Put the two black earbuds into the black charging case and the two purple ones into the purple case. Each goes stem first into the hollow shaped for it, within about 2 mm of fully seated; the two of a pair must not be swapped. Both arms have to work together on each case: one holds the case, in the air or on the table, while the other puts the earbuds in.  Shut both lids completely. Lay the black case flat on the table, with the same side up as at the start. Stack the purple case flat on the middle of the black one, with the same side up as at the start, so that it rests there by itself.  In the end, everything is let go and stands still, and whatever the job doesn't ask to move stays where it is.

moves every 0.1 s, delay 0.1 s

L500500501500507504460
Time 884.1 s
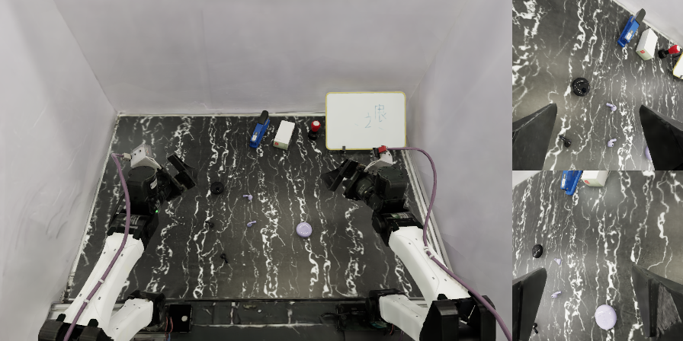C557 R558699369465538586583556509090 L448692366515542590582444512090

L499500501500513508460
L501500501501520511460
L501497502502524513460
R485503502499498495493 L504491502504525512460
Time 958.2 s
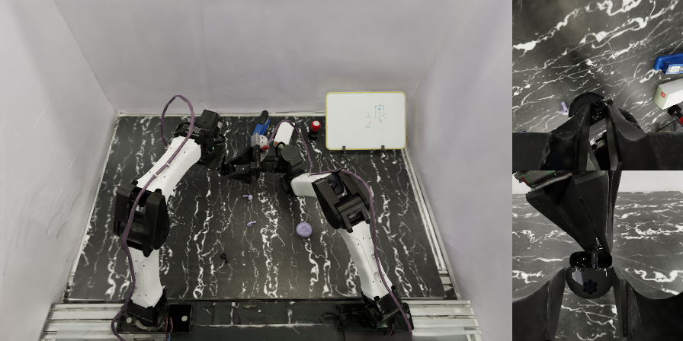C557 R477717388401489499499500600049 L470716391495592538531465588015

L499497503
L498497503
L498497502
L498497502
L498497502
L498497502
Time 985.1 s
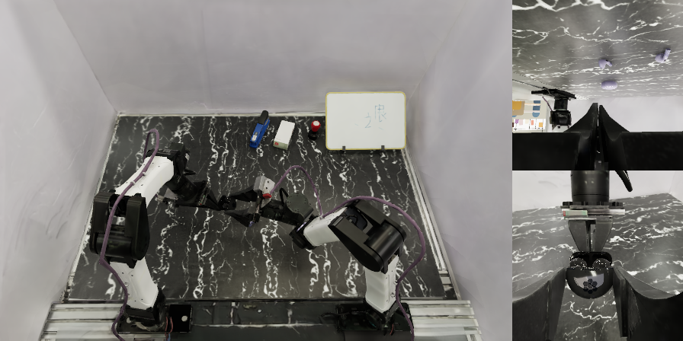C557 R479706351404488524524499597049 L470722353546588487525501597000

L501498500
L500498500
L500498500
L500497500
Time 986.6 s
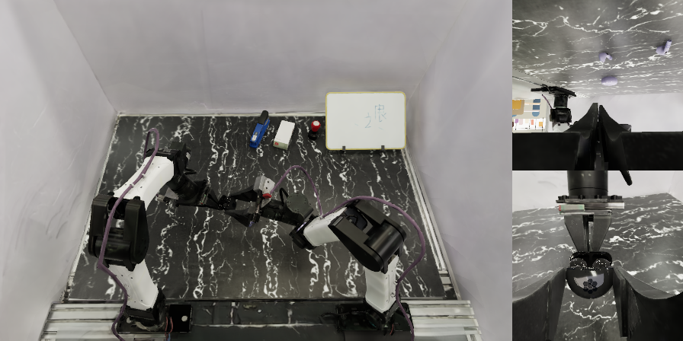C557 R479706351404488524525499597049 L472720352547587488525500597000

L500485502
L500485501
L501484501
L501483501
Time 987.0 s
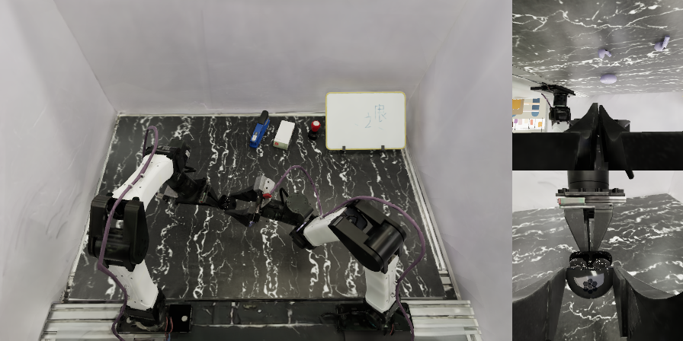C557 R479706351404488524525499597049 L471718353546588488524501597000

L502482501
L503482500
L503483500
L503484500
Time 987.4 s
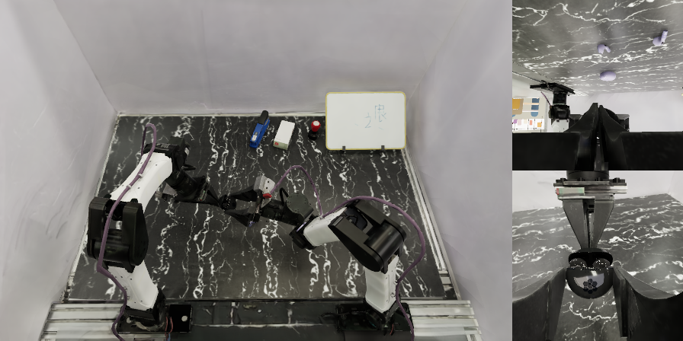C557 R479706351404488525525499597049 L472715353546588488524500597000

L503485500
L502486501
L499485502
L496485503
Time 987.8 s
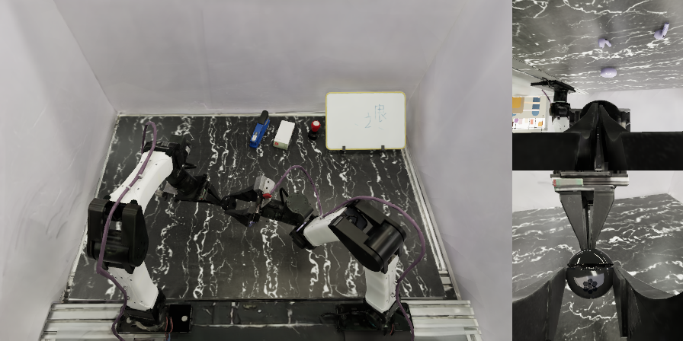C557 R479706351404488525525499597049 L472712352546588488525501597000

L493483504
L490484503
L487484504
L484485504
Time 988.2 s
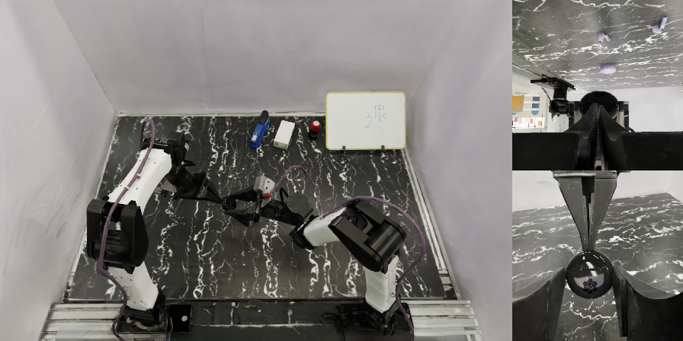C557 R479706351404488525525499597049 L472709353546588488524501597000

L488488503
L492492501
L495495500
L496496501
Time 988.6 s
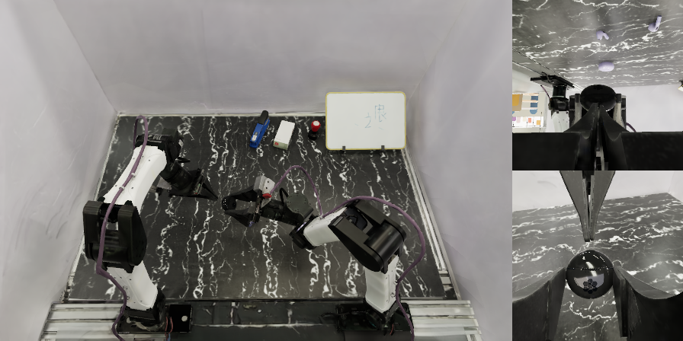C557 R479707351404488525525499597049 L469707353546588488523500597000

L496496502
L496496503
L496497503
L497500502
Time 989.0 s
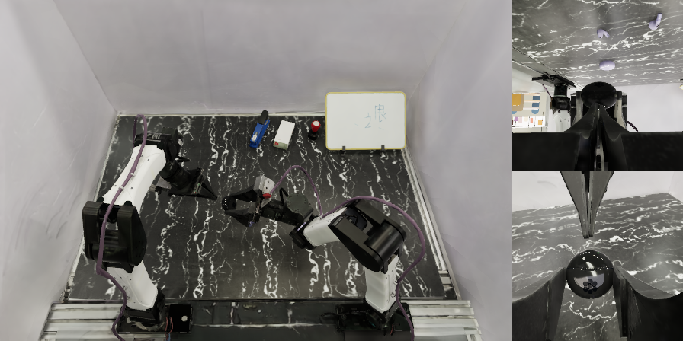C557 R479707351404488525525499597049 L469705354547588489524500597000

L498502500
L499503500
L500504500
L500503501
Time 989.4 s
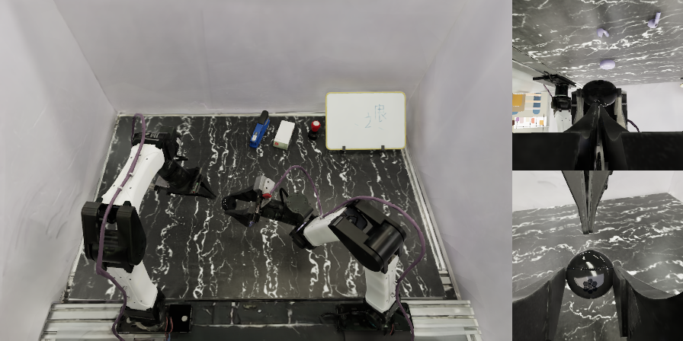C557 R479707351404488525525499597049 L468705353547588489525499597000

L500503501
hold
hold
hold
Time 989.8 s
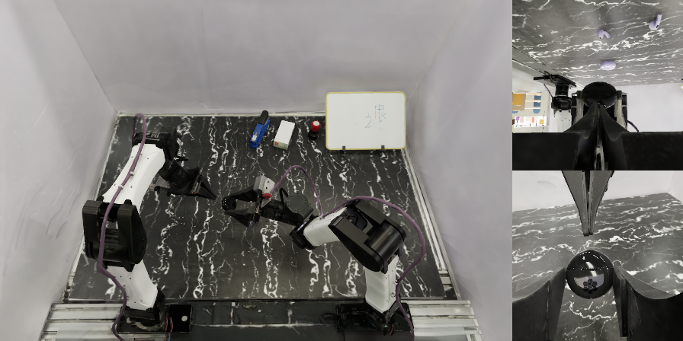C557 R479707351404488525525499597049 L468706354546588488525500597000

R498503495498501493490 L500500516
R495506491496501486490 L499500531
R496504492496501486490 L499500529
R494500487497502484490 L498501515
R494503485498503482490 L498500498
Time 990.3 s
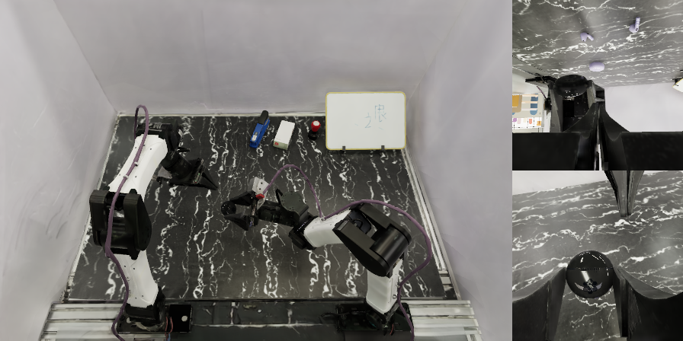C557 R478711349403501524524502597049 L468706362547588489524499597000

R494515479496504478490 L499497495
R493523474494504475490 L499497497
R495529474494505474490 L499497497
R496533475494505473490 L499497497
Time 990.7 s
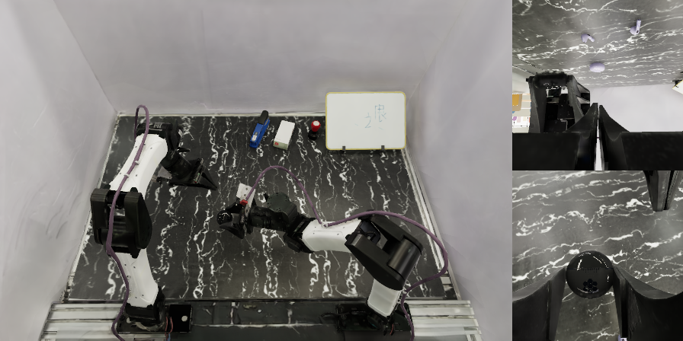C557 R474715342405520524525502597049 L468707362547588488524500597000

R499536478494505473490 L500497498
R500535480495505474490 L500497499
R502527488497505480490 L500497500
R504531492497504481490 L500497500
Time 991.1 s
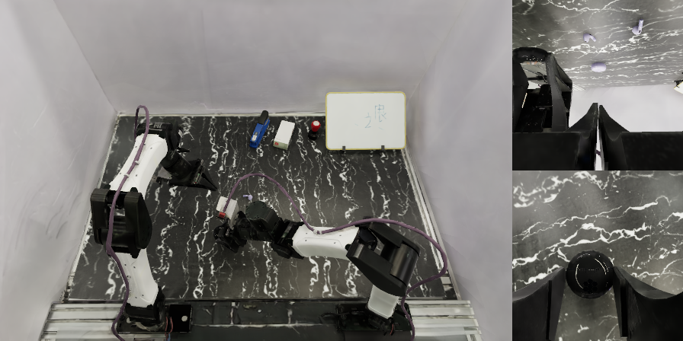C557 R471723334413543525528502596049 L468706361547588487525501597000

R506534494496504481490 L500497500
R505528497497503484490 L500497500
R503523496498502488490 L500497500
R503518497499501492490
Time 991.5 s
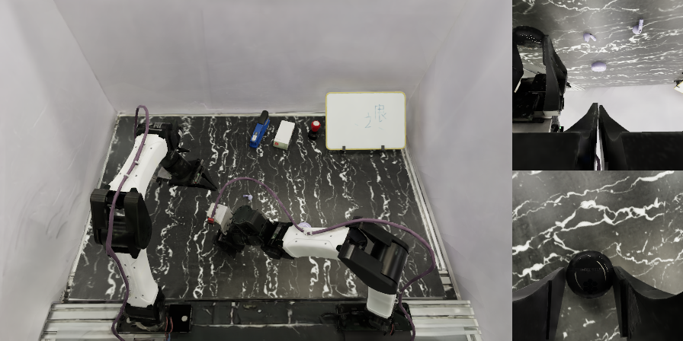C557 R472732332422558525532501595049 L468706361547588488525501597000

R502514498500501495490
R501511499500500497490
R499508499
R498506499
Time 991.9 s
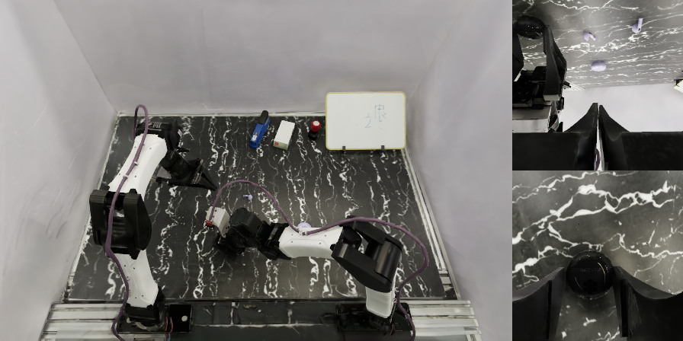C557 R473736332426562525532501595049 L468706361546588488525500597000

R498506499
R498505499
R497504500
R497503500
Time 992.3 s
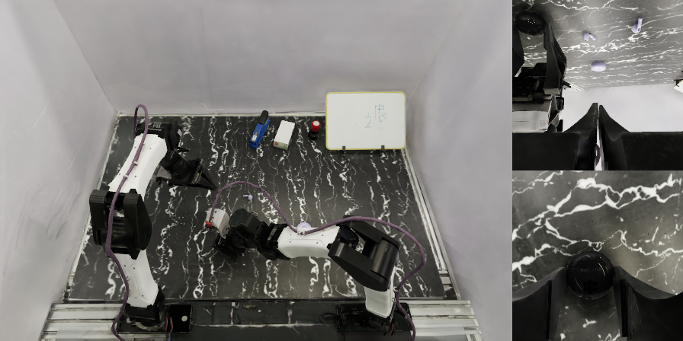C557 R473739332427563524532501595049 L468706361546588488525500597000

R498504499
R498505499
R499505499
R499505498
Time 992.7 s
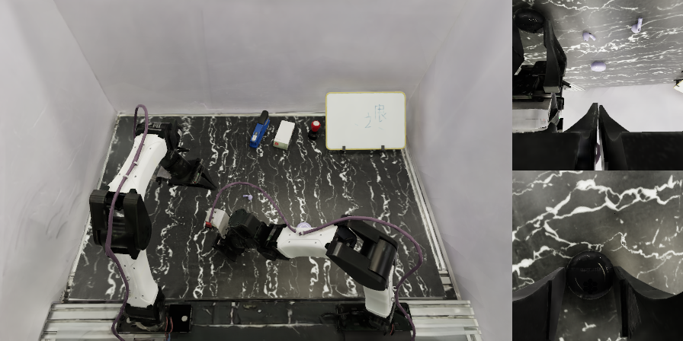C557 R472739332426563525532501595049 L468706361546588488525500597000

R500504498
R500503498
R501503498
R501503498
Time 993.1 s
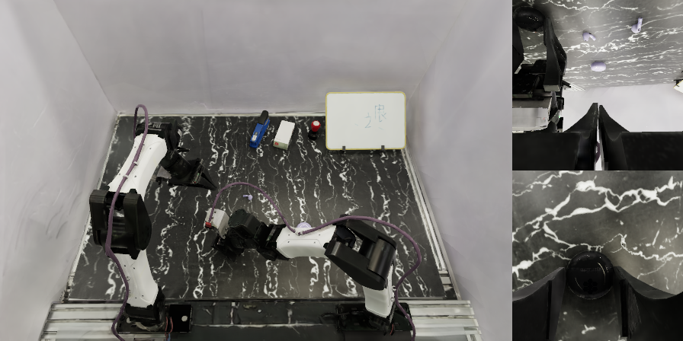C557 R472740332426562525532501595049 L468706361546588488525500597000

R501504497
R502504497
R502504498
R502502500
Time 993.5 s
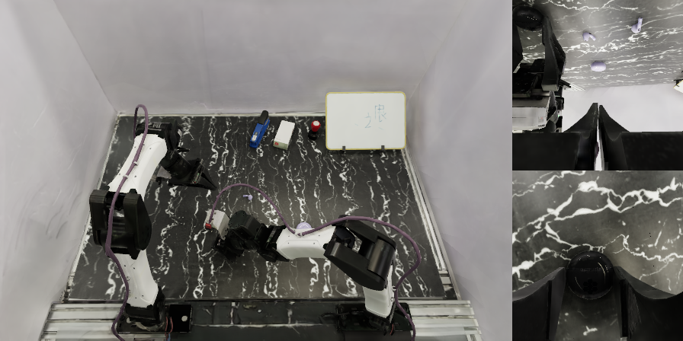C557 R472740332425562525532501595049 L468706361546588488525500597000

hold
hold
hold
R500500500500501499531 L502500500505506500500
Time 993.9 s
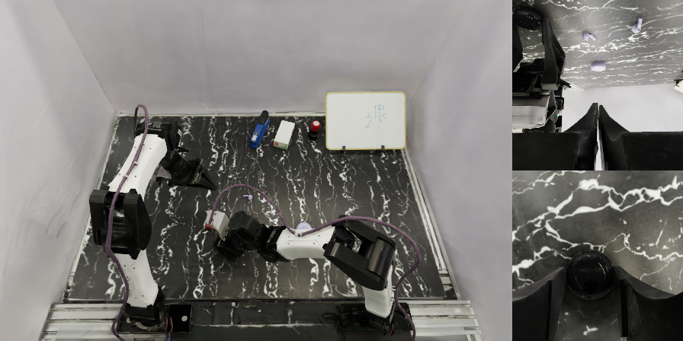C557 R472740331425562525532500595049 L468706361546588488525500597000

R500499499500500499531 L504499499509513499500
R500498499500500499527 L505498499514519499500
R500497498 L506497500517522498500
R500494498 L507496501519524498500
